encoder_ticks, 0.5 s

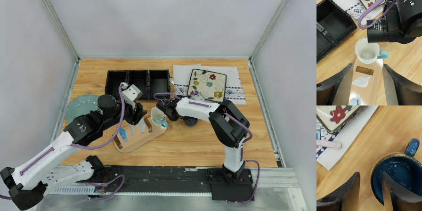R joints 48 111 73 -54 55 105, 320 -126 74, 60 -56 -58, -76 -62 -19, 29. L joints -47 48 54 -26 -1 0, 209 92 287, 65 -66 -37, -71 -70 0, 44. Camera -167 10 952, 50 2 -86, 1 -100 -1
2594,3307,2883,1431,2671,3248,29,1518,2599,2663,1749,2032,2049,44

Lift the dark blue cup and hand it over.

2592,3330,2885,1436,2669,3245,0,1518,2599,2663,1749,2032,2049,45
